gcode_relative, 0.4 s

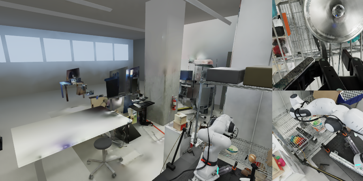R 769 125 -7, -1 0 -100, 8 100 0, 29. Camera -1171 -425 1085, 59 77 -24, 79 -61 0

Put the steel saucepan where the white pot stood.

G91 G1 X-0.1 Y-0.7 Z9.3 A-0.1 B0.1 C0.0 S0.0
